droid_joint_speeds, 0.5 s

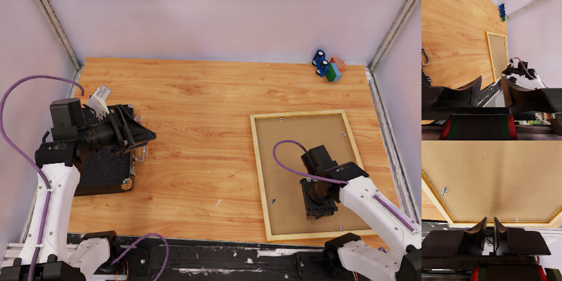R joints 22 61 35 -56 3 18, 131 -254 49, 16 0 -99, 6 -100 1, 19. L joints 7 58 55 -38 49 -27, 256 197 253, 59 -68 -43, -14 -61 78, 51. Camera -171 12 950, 51 3 -86, 2 -100 -2

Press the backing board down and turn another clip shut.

[0.38, 0.38, 0.22, 0.11, 0.13, 0.73, 0.78, 0.00, 0.00, 0.00, 0.00, 0.00, 0.00, 0.45]
